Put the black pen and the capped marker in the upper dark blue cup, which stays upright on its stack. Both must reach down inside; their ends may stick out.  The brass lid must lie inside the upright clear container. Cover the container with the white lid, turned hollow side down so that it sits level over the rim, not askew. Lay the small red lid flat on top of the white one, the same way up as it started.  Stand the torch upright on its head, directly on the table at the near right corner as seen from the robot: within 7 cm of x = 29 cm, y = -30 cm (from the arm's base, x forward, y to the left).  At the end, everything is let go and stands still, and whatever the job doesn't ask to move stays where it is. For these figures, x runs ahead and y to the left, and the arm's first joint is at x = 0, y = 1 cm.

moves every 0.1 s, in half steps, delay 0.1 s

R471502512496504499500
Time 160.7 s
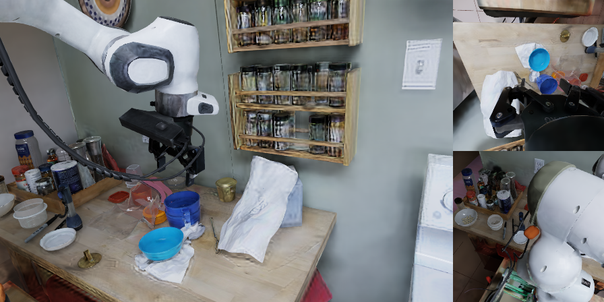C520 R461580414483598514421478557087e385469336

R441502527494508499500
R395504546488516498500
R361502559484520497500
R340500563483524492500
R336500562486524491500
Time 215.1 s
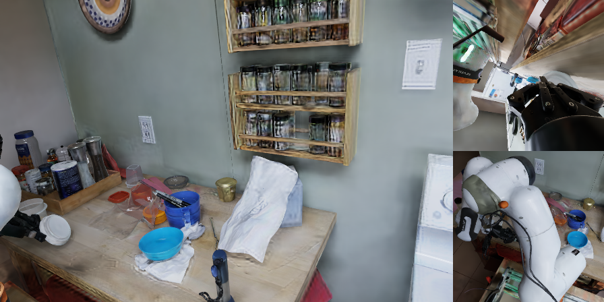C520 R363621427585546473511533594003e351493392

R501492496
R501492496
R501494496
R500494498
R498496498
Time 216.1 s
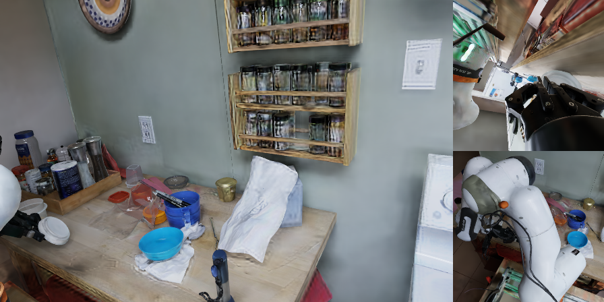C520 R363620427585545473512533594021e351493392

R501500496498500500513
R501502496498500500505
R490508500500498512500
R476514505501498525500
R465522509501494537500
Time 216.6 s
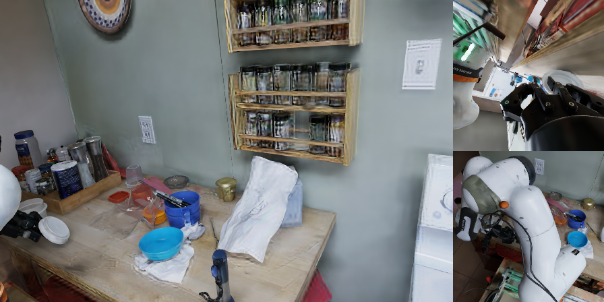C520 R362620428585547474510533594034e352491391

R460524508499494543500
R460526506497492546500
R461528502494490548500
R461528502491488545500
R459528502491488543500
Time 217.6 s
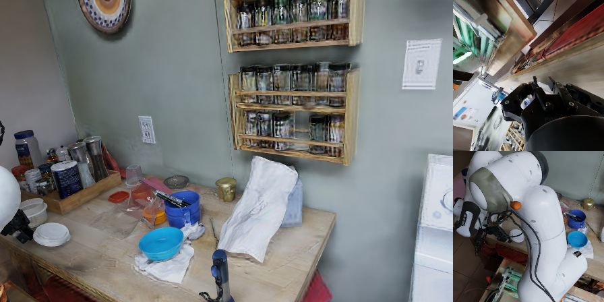C520 R348622433564575481484536592034e361483383

R541458537483494572518
R585474546492490588532
R615486548505488595523
R623492546527484587531
R619492539544482576522
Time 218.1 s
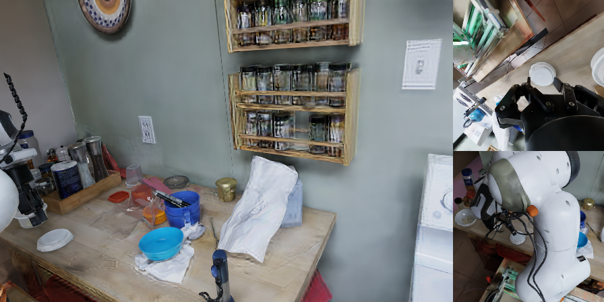C520 R360617443522595480462527588071e374475373

R583506523541488551516
R549520508532492531508
R516520501520496514500
R500514502511498508500
R497506505507500506500
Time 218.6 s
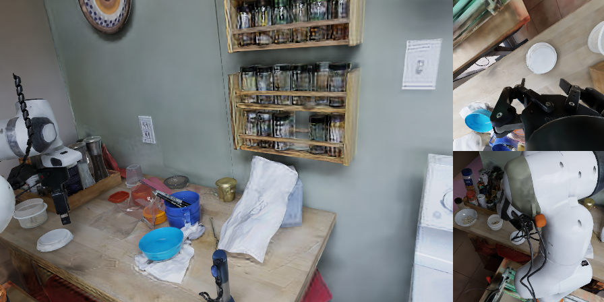C520 R371620445502600498453503588087e381472364

R498502510505500505500
R498500510505502503500
R498500508
R499502506
hold
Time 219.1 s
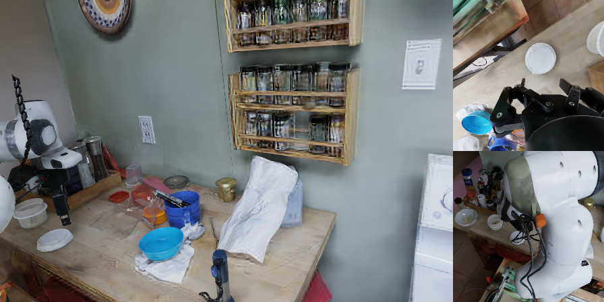C520 R371620446501600500454500589087e381472364

hold
hold
hold
hold
R495522495
R487542491
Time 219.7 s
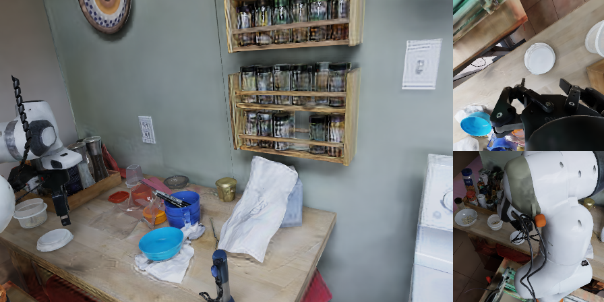C520 R370620446500600501454500589087e380472366

R484556489
R480562490
R483560494
R486554499
R488544500
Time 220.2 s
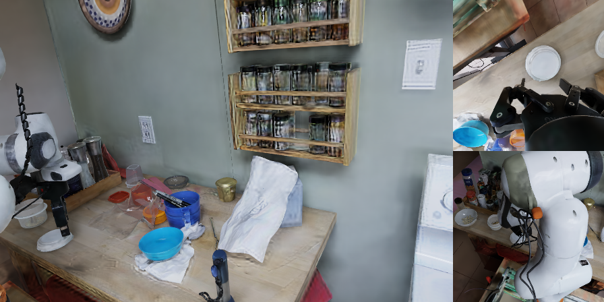C520 R369629444499600501453499588087e380474371

R487536502
R485526501
R484518501
R483510503
R487506503
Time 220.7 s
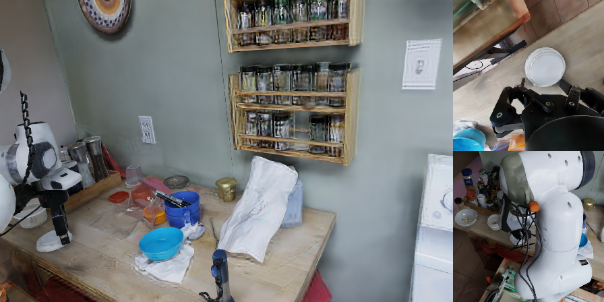C520 R367633443499600500453499588087e379476376

R489504504
R493504505
R493504505
R493504505
R493504505
R495504505
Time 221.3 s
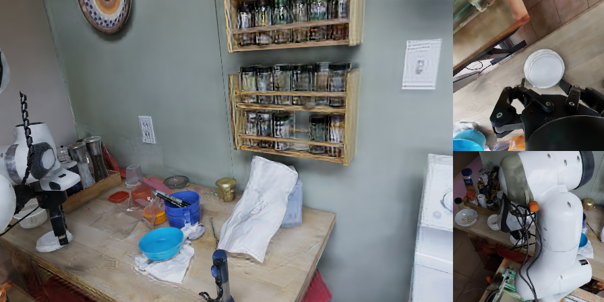C520 R366633442500600500453499588087e379476376

R497504505498502500478
R497502505498500500478
R499502504498500500480
R502502500498500500481
R502502498498500500481
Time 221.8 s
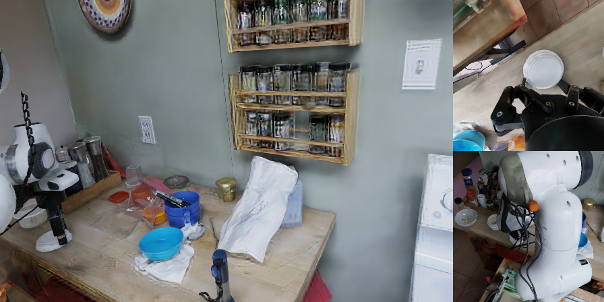C520 R366633443500600501454499589083e378476377

R503502496
R503502496
R503502496
R503502496
R503502496
R503502496
R503502496
R503502496
R503502496
R503502496
R502470498
R500438500
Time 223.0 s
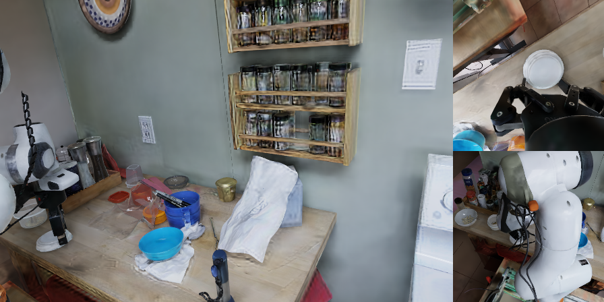C520 R366633443500600500454500589083e378476376

R481398521500484500490
R461364543504468501490
R427356577505448503490
R405366597505434503490
R385396613503426505490
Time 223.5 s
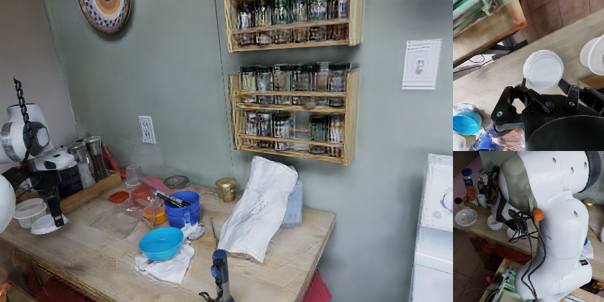C520 R360617452502600499438502578083e378474370

R371424623503422505490
R370462628501422504490
R369492630499422504490
R391516612497436504490
R411528594497448504490
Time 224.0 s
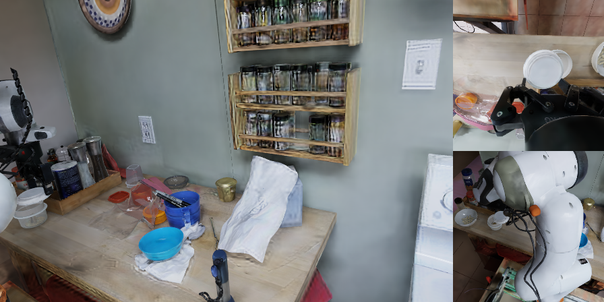C520 R340608472501600500410501544083e375477377

R440522563500464502490
R461508539502478502490
R474494519502486502490
R478482510502490502490
R479478504504490503490
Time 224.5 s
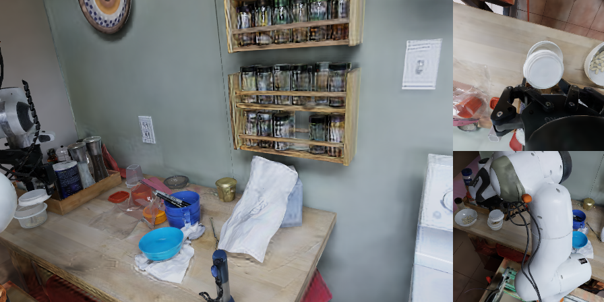C520 R335613479501600499406501534083e372483388

R479480502504492503490
R482484498502494500490
R489486496
R497490495
R503492496
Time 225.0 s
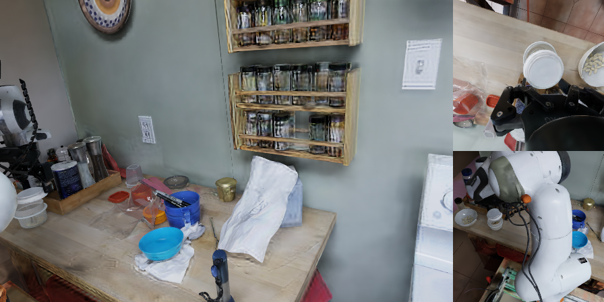C520 R331611480500600500405500530083e371483387

R507496497
R505500497
R503502496
R499504496
R497504495
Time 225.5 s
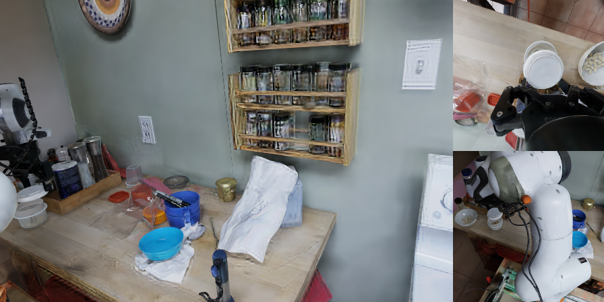C520 R332610480501600500405501530083e371482387

R497504495
R499502496
hold
hold
hold
hold
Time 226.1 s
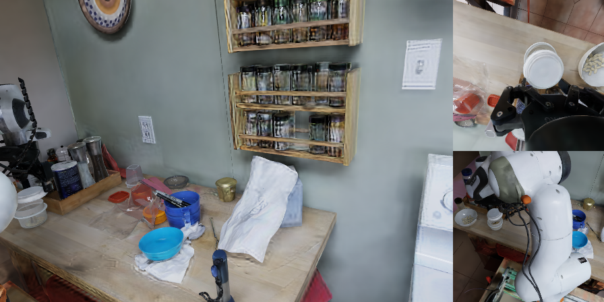C520 R332611479501600499405501530083e371482387

R496508489
R493514476
R490520471
R487522473
R489516483
R493508494
R496506501505502503490
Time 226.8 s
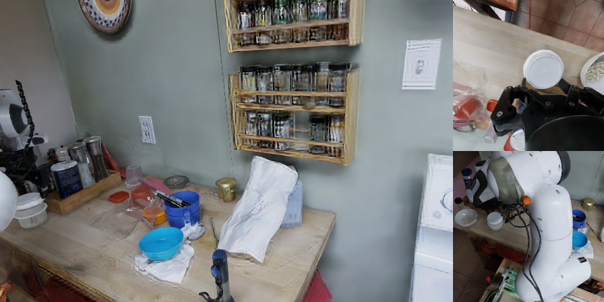C520 R331614474501600498404502529083e371482386

R495506505505504503490
R495512505504504503490
R497514505
R496518507
R496522509
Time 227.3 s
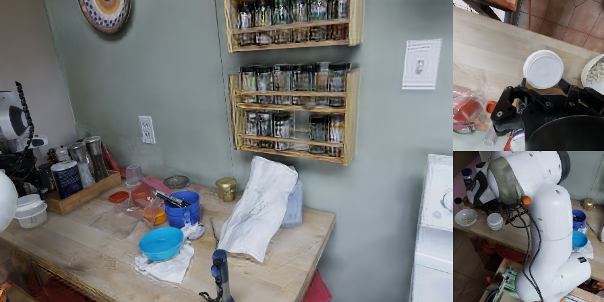C520 R331615473501600498404501529083e371482386

R496524509
R494526511
R494524511
R494524509
R494524509
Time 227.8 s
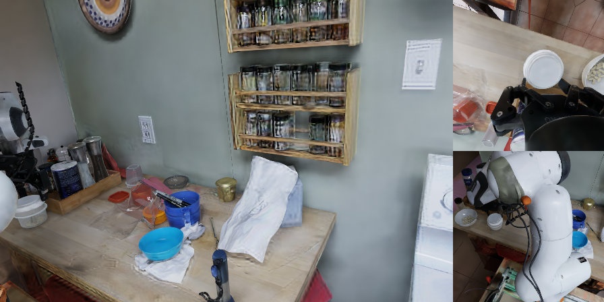C520 R331616474500600499404501529083e371482386

R494524509
R494524509
R494524509
R494524507
R497522505
R497522504
R498522502
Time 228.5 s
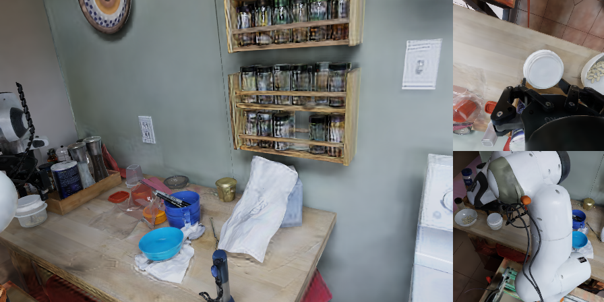C520 R331616474500600500404500529083e371482386

R498522502
R498522502
R498522502
R498522502
R498522502
R498522502
R498510502
R498496502
R498490502
R498484502
R498484502
R498484502
R498484502
R498484502
R498484502
R498486500
R498488500
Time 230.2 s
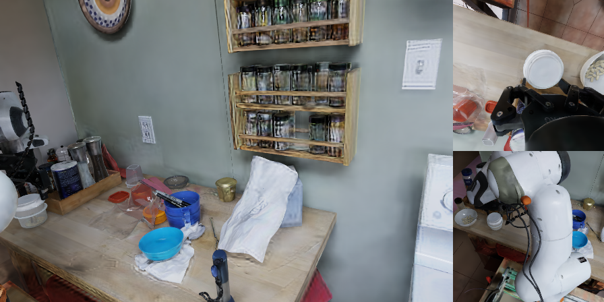C520 R331615475500600500405500530083e371482386

R500494498
hold
hold
hold
hold
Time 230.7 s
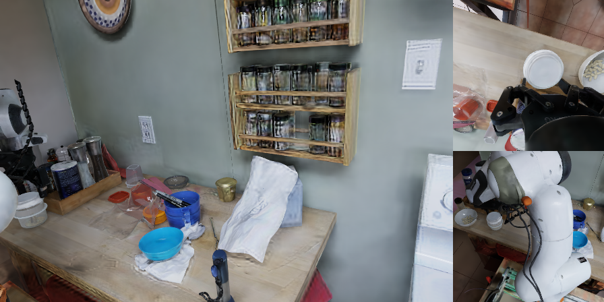C520 R331613475500600500405500530083e371481385

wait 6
R498506502
R495508503
R495510505
R497510505
R496508507
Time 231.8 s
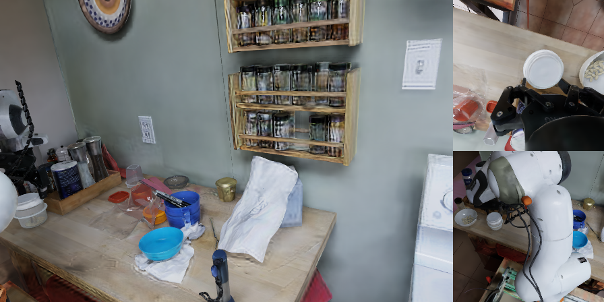C520 R331614474500600499405500530083e371482386

R496506507
R496504509
R496502509
R496502509
R496502509
R496502509
R496502509
R496500509
R498500508
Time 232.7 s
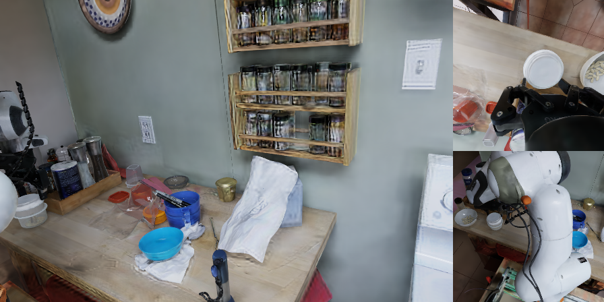C520 R330615475500600499405500530083e371482386

R499500506
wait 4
R502500498
R503502496
R503504496
R503506496
R503510496
R505512497
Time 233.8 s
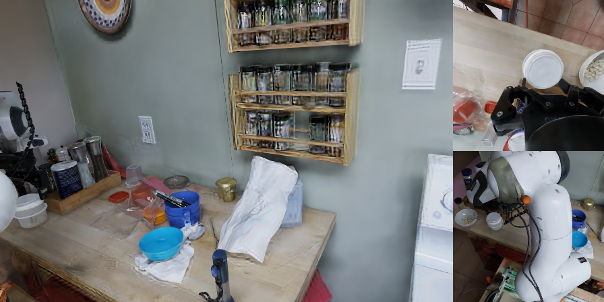C520 R330616475499600499405499530083e371482387

R505514497
R505518497
R505522497
R505526497
R505526497
R505526497
R503526496
R503526496
R503526496
R503526496
R503526496
R503526496
R503526496
R503526496
R503526496
R503526496
R503526496
R503514496
R503504496
R503500496
R505496495
R505498495
R505498495
R505498495
R505498495
R505498495
R505498495
R505498495
R503498495
R503498495
R503498495
R503498495
R503498495
R501498494
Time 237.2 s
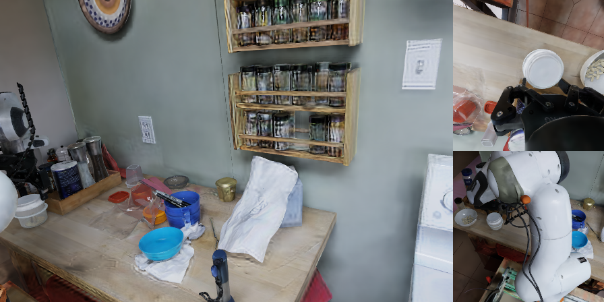C520 R331616475500600499405500530083e371482387

R501496496
R500496498
hold
hold
hold
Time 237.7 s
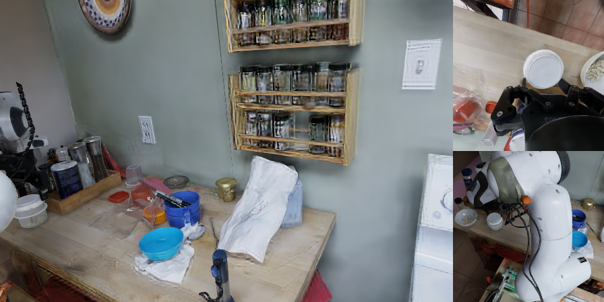C520 R331616475500600500405500530083e371482387

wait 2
R500500502
R499500504
R499500504
R499502504
R499504504
R499506504
R499508504
R497512504
R497516504
R497520504
R497524504
R497528505
R496524507
R496520509
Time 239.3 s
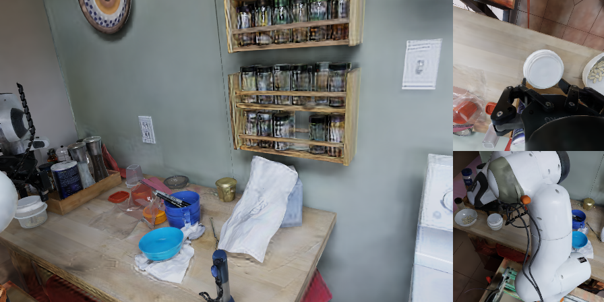C520 R331617474500600499405500530083e371482387

R496516509
R496514509
R494512509
R494512509
R496512509
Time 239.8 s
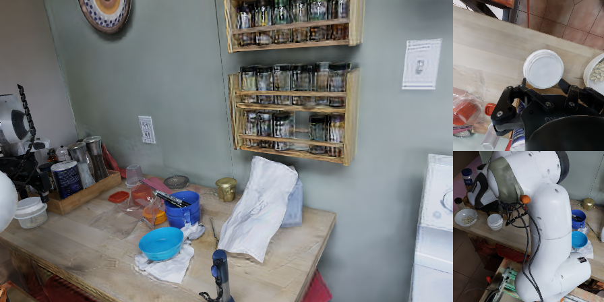C520 R331618474500600499405500530083e371483388

R496508507
R499504506
R499502506
R499502504
R499502504
R499502504
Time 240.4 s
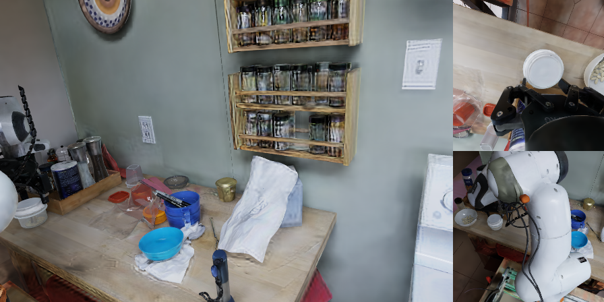C520 R331619475500600500405500530083e370483388

hold
hold
hold
hold
hold
R500502498500500500514
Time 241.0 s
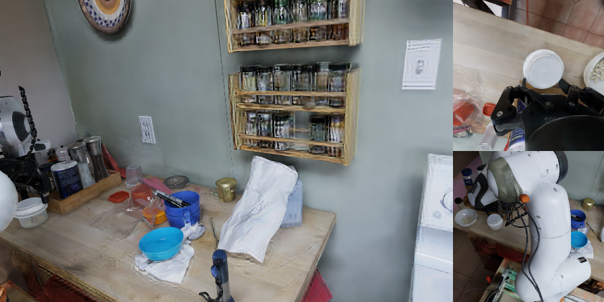C520 R331619476500600500405500530083e370484389

hold
R503488507
R507472516
R507438518
R505410513
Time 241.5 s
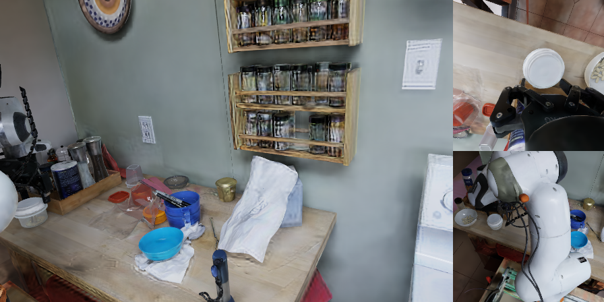C520 R331618477500600500405499531087e371483388

R525380509498484500500
R544358507498468500500
R573344513498450500500
R592340517498440502500
R618370524497432504500
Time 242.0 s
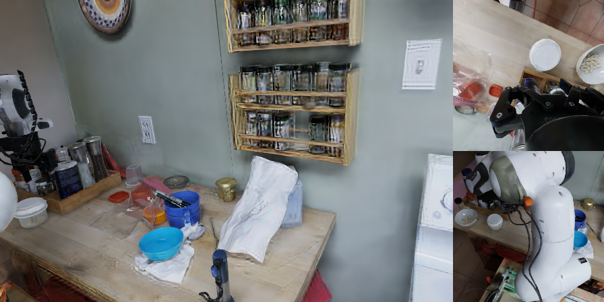C520 R339599484503600502401502513087e374480383

R632402531495428505500
R642448535494428507500
R647480542493430507500
R638518543494428507500
R627546546494426507500
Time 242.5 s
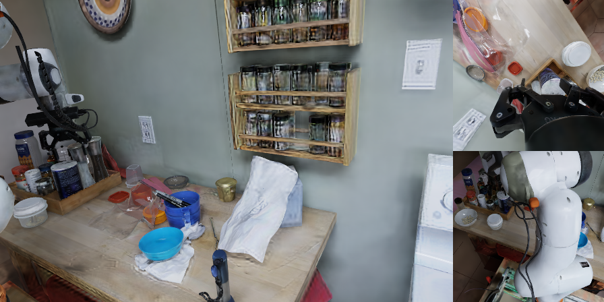C520 R368589492504600502404504472087e381479382

R605582546494426507500
R586608548498428510500
R568626545500432508500
R557632542500438508500
R534608532501456506500
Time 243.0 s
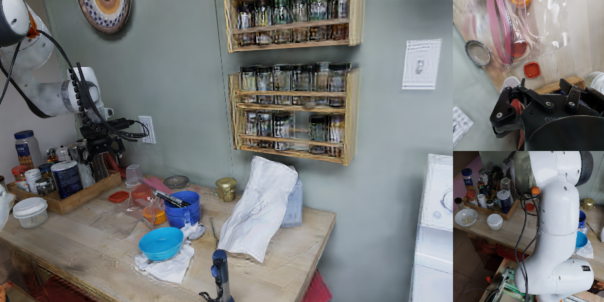C520 R387610498502600499423500436087e387486393

R517582526503470505500
R504540521504482503500
R496506518505488503500
R497484514505490503500
R498476512505492503500
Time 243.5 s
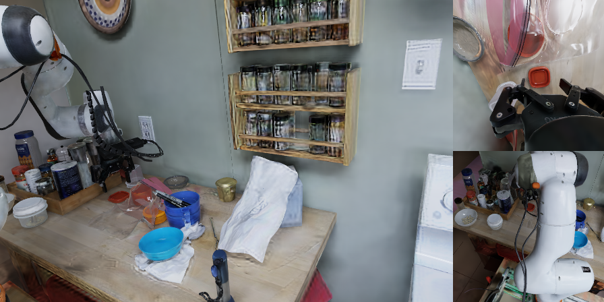C520 R390623500501600498430499429087e389493401

R496476509505492503500
R497478505504494503500
R498480502504494503500
R498484498
R499488496
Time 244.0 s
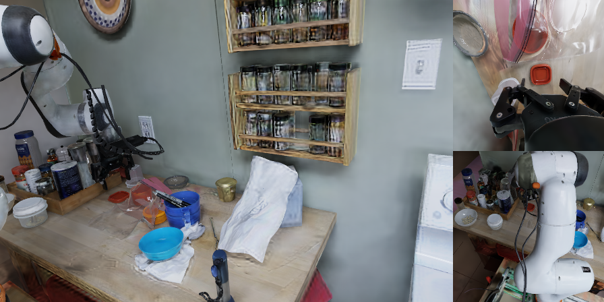C520 R390621502501600500432500427087e389493401

R499494494
R498500491
R496502489
R496504491
R495502495
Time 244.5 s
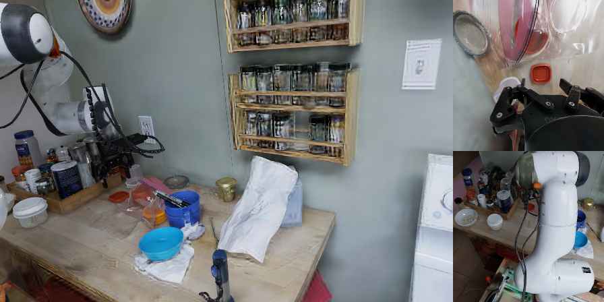C520 R390620501500600500433500426087e390492400

hold
hold
hold
hold
hold
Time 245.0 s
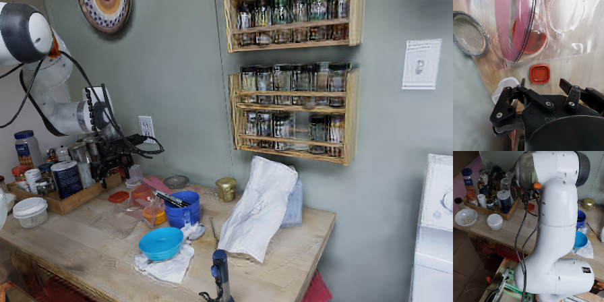C520 R390620501500600500432500427087e390492400

hold
R498524498
R495548497500496500500
R495564497
R496574501
R499566506
